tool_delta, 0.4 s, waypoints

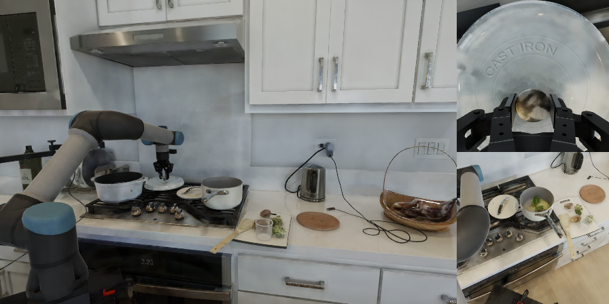R -390 401 1475, 1 100 0, 91 -1 -41, 36. Camera 512, 0 17 99, 100 1 0

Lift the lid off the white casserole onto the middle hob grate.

R499499507500500500464
